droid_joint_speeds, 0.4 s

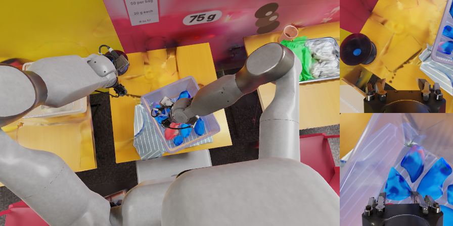R joints -152 -74 71 103 123 -15 24, 339 19 58, 7 27 -96, 72 -68 -13, 49. L joints -70 -73 135 -105 -111 25 6, 487 200 247, 20 0 -98, -83 -54 -17, 68. Camera 127 26 1129, 23 -3 -97, -15 -99 0

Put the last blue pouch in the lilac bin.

[0.00, 0.00, 0.00, 0.00, -0.01, -0.01, -0.02, 0.22, 0.00, 0.00, 0.00, 0.00, 0.00, 0.00, 0.00, 0.22]
